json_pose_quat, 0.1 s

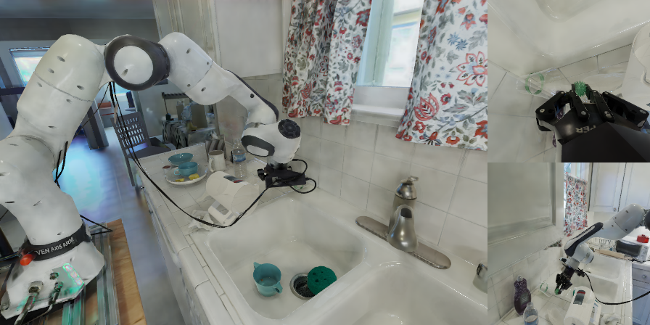R 700 20 74, 23 57 -79, -91 42 4, 29. Camera 171 -684 532, 46 80 -39, 85 -52 -8
{"arm": {"position": [0.700, 0.020, 0.074], "rotation": [0.264, -0.504, 0.800, 0.189], "gripper": 0.029}}

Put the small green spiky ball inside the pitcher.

{"arm": {"position": [0.692, -0.013, 0.079], "rotation": [0.275, -0.528, 0.776, 0.208], "gripper": 0.000}}
